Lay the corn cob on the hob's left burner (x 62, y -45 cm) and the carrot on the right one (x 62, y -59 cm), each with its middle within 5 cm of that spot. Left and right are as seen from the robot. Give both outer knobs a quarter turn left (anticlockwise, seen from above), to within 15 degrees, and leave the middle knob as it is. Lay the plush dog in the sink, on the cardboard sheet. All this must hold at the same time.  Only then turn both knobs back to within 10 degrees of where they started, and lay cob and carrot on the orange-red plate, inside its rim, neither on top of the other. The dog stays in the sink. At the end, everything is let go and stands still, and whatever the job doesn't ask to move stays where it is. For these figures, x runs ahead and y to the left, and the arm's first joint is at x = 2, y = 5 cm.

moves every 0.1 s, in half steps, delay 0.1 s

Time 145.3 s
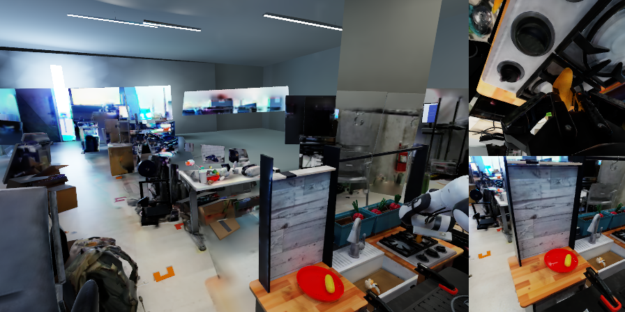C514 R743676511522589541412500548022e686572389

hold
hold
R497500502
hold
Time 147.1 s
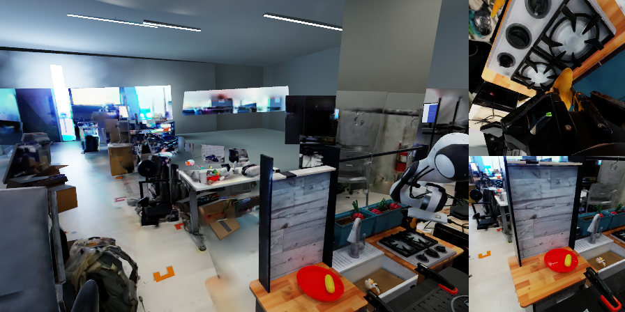C514 R727654504519590539412498547022e671535396

R357494323461504520490
R357472347463506521490
R360460361467508519490
R364456368469508518490
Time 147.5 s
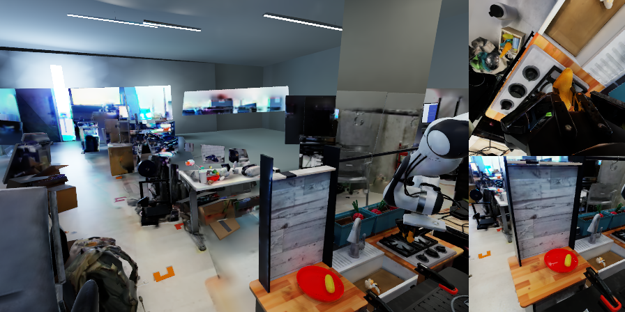C514 R704657480511597520412500547021e658519392

R363460375472508516490
R365466381474508515490
R362470389478506510490
R363472398482506508490
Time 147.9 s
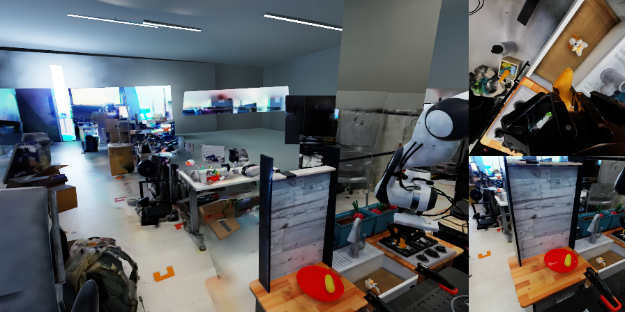C514 R681654462503600507412499548021e648506386

R359474407487506505490
R355478414490506503490
R351484427496504500490
R347488439
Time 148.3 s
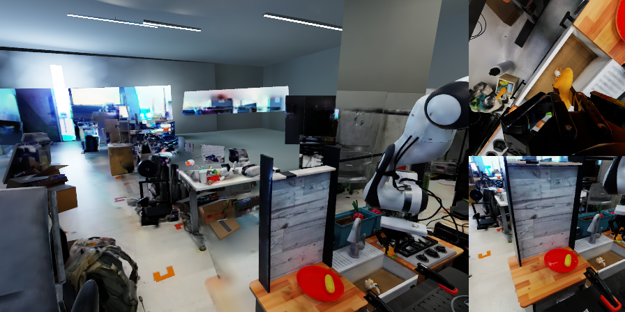C514 R658653447500600500412500548021e638499378

R344498455505500497490
R342506467510498497490
R340518484514494497490
R339528499516490496490
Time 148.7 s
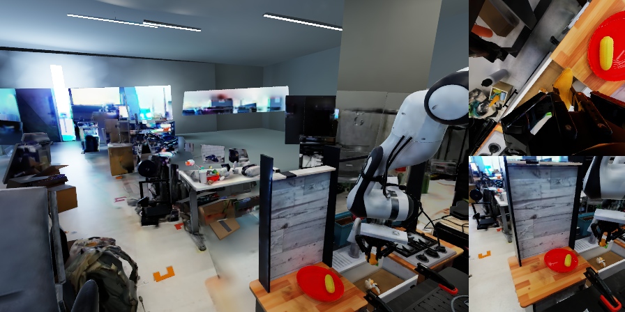C514 R636653437501600500411501546021e629497371

R339540515519488494490
R339554528520486491490
R342562538520484491490
R346568545520484491490
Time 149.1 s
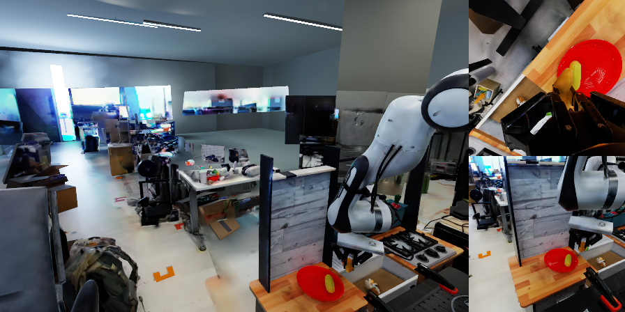C514 R607656432502600508407499537021e615501363

R370562550520484491490
R390556553518486492490
R420544554516492491490
R442534551512494493490
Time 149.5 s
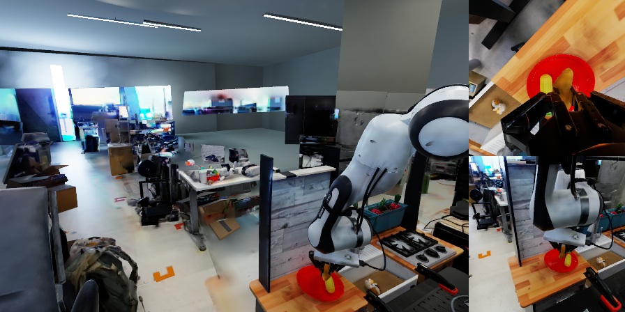C514 R589663432503599514404499529021e605509358

R466524549510498494490
R481516543507500496490
R490512540
R493508536
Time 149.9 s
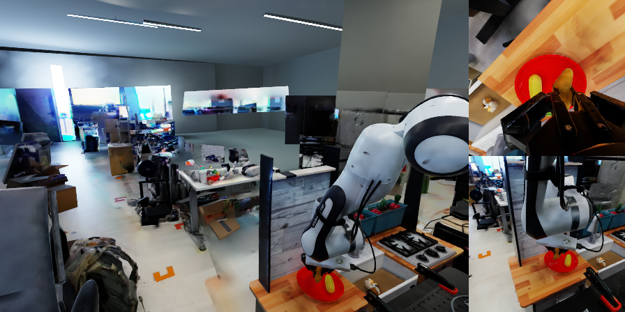C514 R583666434504598518403500526021e600515356

R491508533
R492508530
R491510525
R494508517
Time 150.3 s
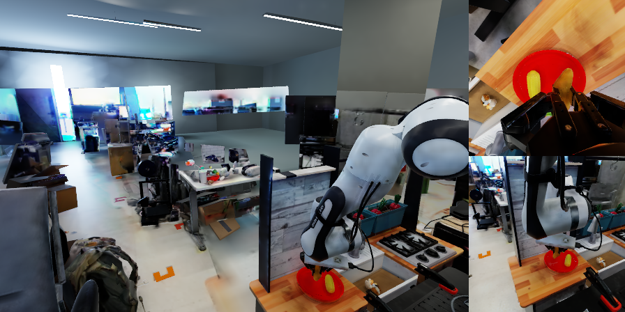C514 R582666437505598520403500526021e600516356

R498506508
hold
hold
R501496497
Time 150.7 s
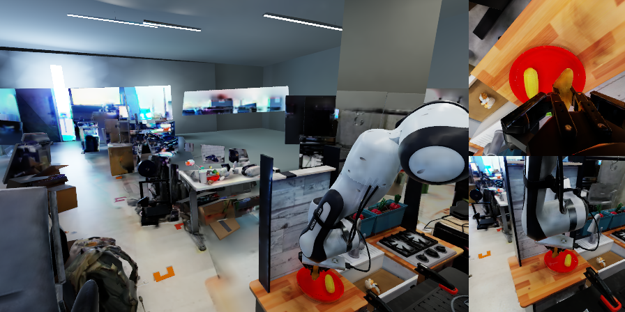C514 R582667439506598521404500526021e599519357

R501496497
R501496497
R501496497
R501496497
R501496497
R501496497
R501496497
R502508499
R501522502
R502544503
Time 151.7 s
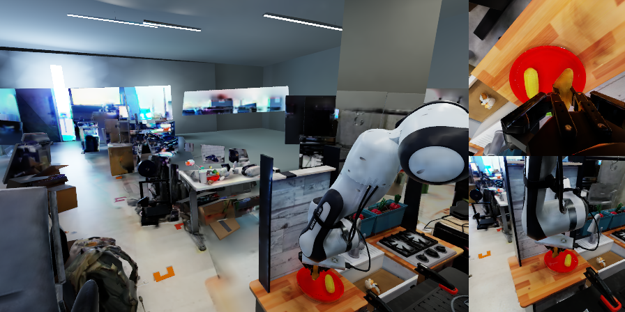C514 R582667439506598520404500527021e599519357

R502564508
R500576512
R497578515
R495570516
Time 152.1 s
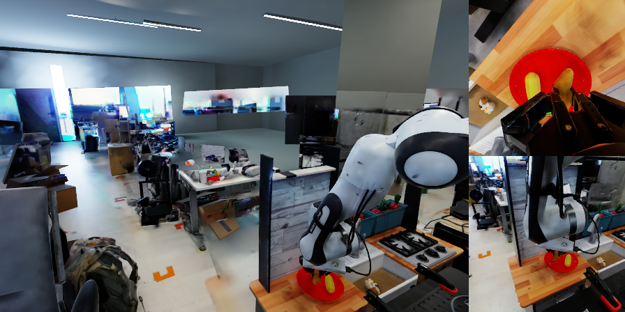C514 R583673438506598518404501528021e600522359

R492560518
R491544517505498502490
R490530515506498503490
R491522512506498503490
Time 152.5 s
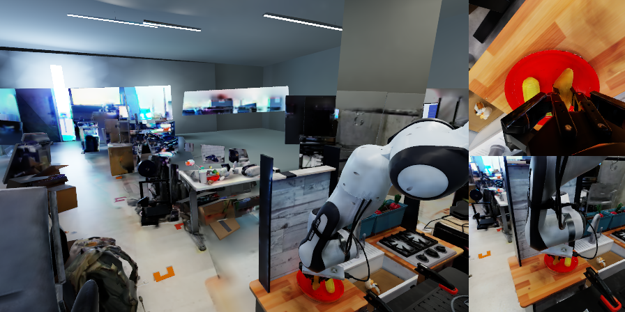C514 R584679439507598517404502527021e599528361

R491516509506498503490
R493514508505498502529
R493514508505498502529
R495514507504498503529
